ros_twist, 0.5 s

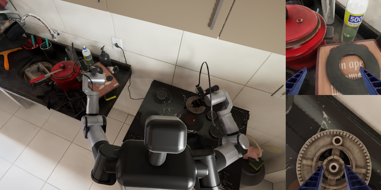R 489 -309 58, 43 17 -88, 38 -93 0, 39. L 643 498 184, 69 46 -56, 57 -82 3, 99. Camera -165 38 1162, 54 4 -84, 5 -100 -1

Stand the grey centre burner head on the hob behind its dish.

right_twist: {linear: {x: 0.094, y: -0.032, z: -0.052}, angular: {x: 0.00, y: 0.00, z: -0.19}}
right_gripper: {position: 0.027}
left_twist: {linear: {x: 0.000, y: 0.000, z: 0.000}, angular: {x: 0.00, y: 0.00, z: 0.00}}
left_gripper: {position: 0.100}
